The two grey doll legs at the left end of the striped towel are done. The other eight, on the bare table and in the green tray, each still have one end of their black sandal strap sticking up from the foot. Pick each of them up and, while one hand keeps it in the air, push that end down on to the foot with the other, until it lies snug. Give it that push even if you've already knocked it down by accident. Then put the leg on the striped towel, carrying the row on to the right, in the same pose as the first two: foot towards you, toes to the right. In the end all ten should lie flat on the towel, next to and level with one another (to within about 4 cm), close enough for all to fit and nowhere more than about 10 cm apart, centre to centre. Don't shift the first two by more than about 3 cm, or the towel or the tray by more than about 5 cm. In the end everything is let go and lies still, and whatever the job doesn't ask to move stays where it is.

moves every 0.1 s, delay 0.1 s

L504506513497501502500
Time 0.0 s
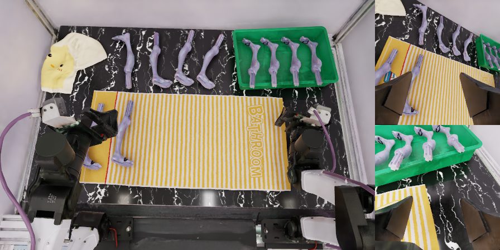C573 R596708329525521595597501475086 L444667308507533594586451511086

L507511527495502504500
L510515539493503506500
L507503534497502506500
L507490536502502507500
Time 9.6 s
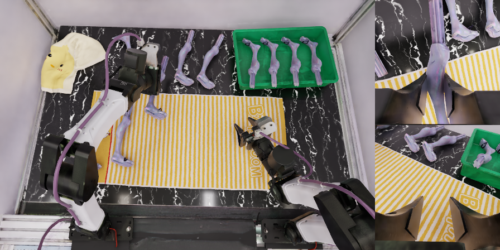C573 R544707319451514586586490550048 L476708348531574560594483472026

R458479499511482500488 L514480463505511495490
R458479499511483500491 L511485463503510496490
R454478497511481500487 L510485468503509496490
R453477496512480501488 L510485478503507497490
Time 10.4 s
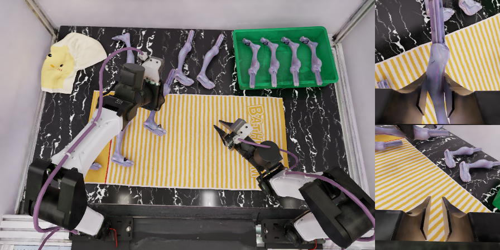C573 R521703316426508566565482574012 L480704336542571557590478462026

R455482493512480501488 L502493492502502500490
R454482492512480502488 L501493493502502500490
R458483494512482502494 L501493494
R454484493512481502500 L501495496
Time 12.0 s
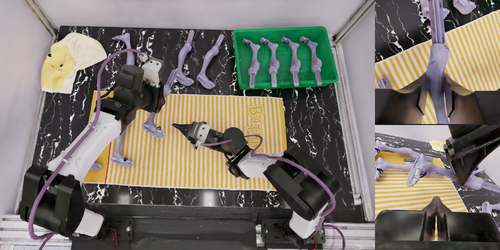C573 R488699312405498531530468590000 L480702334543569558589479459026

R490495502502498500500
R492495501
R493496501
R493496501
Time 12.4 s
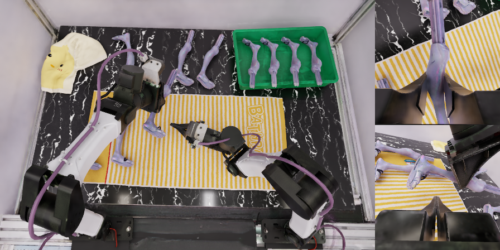C573 R487699313405498531529467590000 L480702334543569558589479459026

R494495502
R494495502
R495496501
R497498500
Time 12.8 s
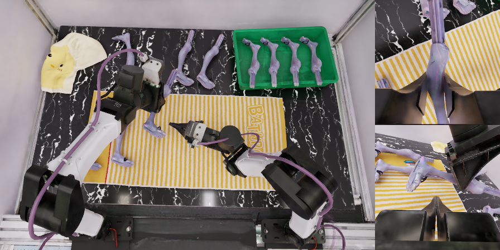C573 R485698313405497530529466589000 L480702334543569558589479459026

hold
hold
hold
hold
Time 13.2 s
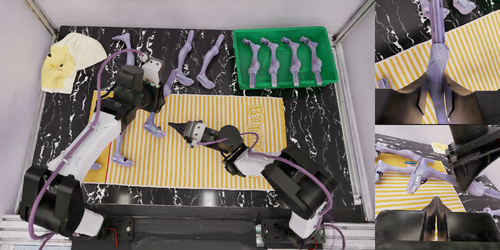C573 R485698313404498530529466590000 L480702334543569558589479459026

R494497501
R489494502
R484492502
R483492502
R489497501
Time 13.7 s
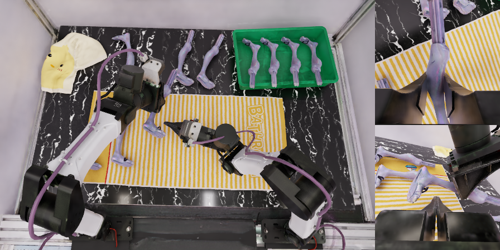C573 R480695312404496527526465590000 L480702334543569558589479459026

R494501500
R497504498499503499500
R497504496499503499500
R498502497500503500500
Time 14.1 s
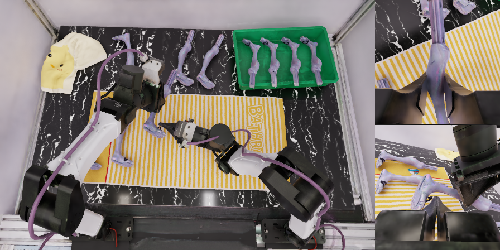C573 R478695311404497526526465590000 L480702334543569558589479459026

R498503496499503500500
R498502495
R498503494
R498503494
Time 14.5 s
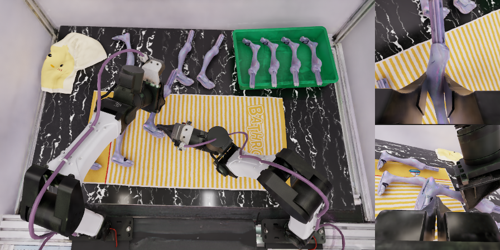C573 R476695310404497528527465590000 L480702334543570557589479459026

R499503493
R500503494
R501503494
R501503494 L501499501
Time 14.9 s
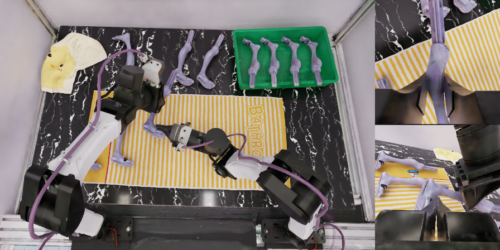C573 R476695310405497530529465589000 L480702334543570557589479459026

R501503494
R501503494 L501499501
R501503494
R501503494 L500499502
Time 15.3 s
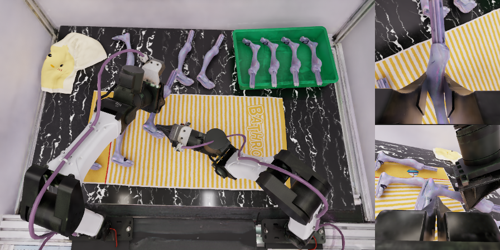C573 R476695310405497531530465589000 L480702334543570557589479459026

R501503495 L500499502
R501502496 L499498503
R500501496 L500497503
R500501497 L500497503
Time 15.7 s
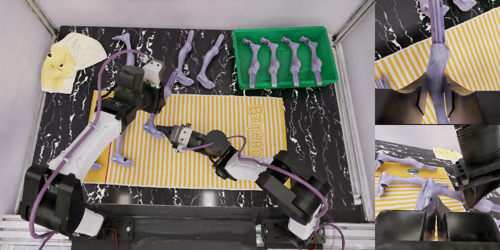C573 R476695309405497531530465589000 L480703333544571556588478459026

R500501497 L500497503
R500501497 L499497503
R499500497 L499497503
R499500498 L499497503
R499500498 L500497503
R499499498 L500497503
R499499498 L500497503
R499499498 L500497503
R499499498 L500497503
R499499498 L500497502
R499499498 L500497502
R499499498 L501497502
R499498498 L501497502
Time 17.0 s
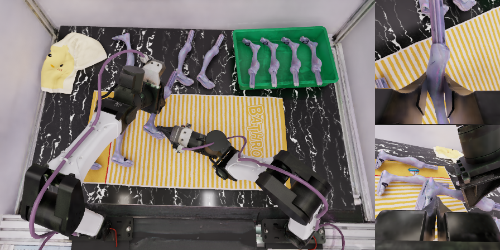C573 R476696309405498531530466589000 L480703333544571556588478459026

R499498499 L501497502
R504498505 L500497502
R508497510 L500497502
R511497514 L500497502
